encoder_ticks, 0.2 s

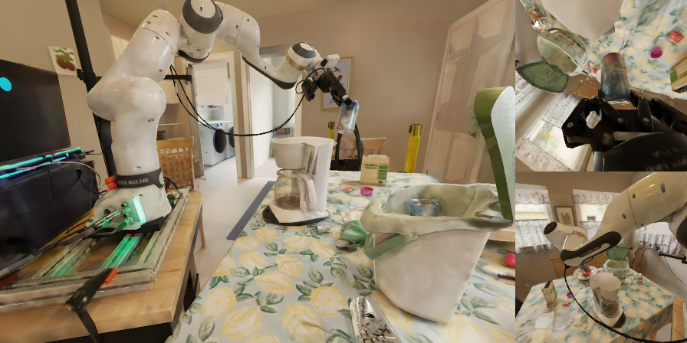R joints 51 37 -37 -80 -25 119 56, 742 168 418, 39 -56 -73, 47 81 -36, 64. Camera 268 -629 407, 12 96 -27, 99 -14 -4
2630,2463,1626,1140,1768,3406,2689,64

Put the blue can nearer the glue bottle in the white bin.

2597,2397,1643,1091,1785,3401,2573,64
